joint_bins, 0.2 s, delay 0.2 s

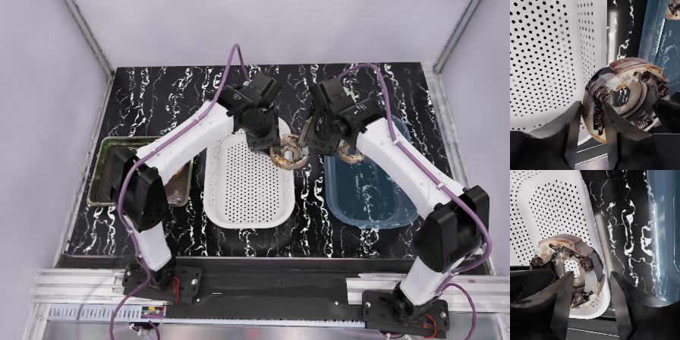R joints 36 100 94 -51 4 46, 333 -37 203, 46 26 -85, -10 -93 -34, 41. L joints -34 102 93 -55 3 -44, 323 52 182, 34 -28 -90, 10 -94 33, 26. Camera -161 -2 973, 47 10 -88, 13 -99 -4

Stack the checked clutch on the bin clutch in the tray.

117 135 145 116 129 113 122 131 121 120 129 125 125 0
